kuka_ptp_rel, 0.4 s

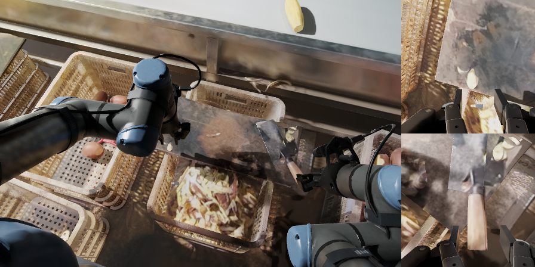R joints -70 -97 -140 -9 97 -17, 469 -210 355, 34 26 -91, 62 -79 1, 48. L joints -82 -98 -126 -45 91 -10, 458 207 344, 1 0 -100, 29 -96 0, 39. Camera 152 -1 1053, 44 15 -88, 30 -95 -1

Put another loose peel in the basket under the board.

L: PTP_REL {A1 0.35, A2 -0.08, A3 0.10, A4 -0.10, A5 -0.31, A6 0.74}
L: GRIP(39.7)
